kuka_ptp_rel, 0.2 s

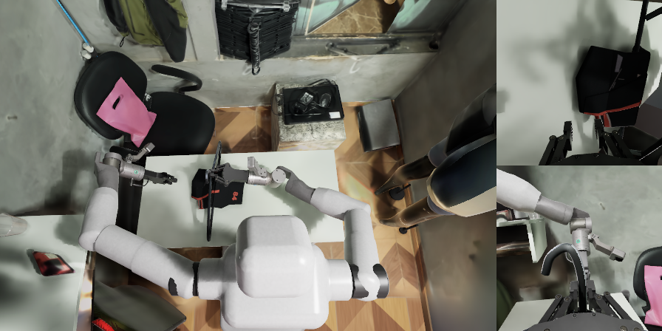R joints 47 14 -85 -68 62 -31 34, 368 213 222, 1 97 24, 100 0 -3, 11. L joints -80 66 112 -54 -77 62 -70, 376 398 88, -1 -69 -72, 5 -72 69, 30. Camera 15 54 1277, 34 2 -94, 1 -100 -2

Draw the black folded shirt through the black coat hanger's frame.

R: PTP_REL {A1 1.65, A2 1.80, A3 0.67, A4 -4.34, A5 0.40, A6 2.75, A7 -1.81}
R: GRIP(0.0)
L: PTP_REL {A1 -3.79, A2 -0.76, A3 6.79, A4 0.00, A5 -3.64, A6 -1.38, A7 0.79}
L: GRIP(30.4)
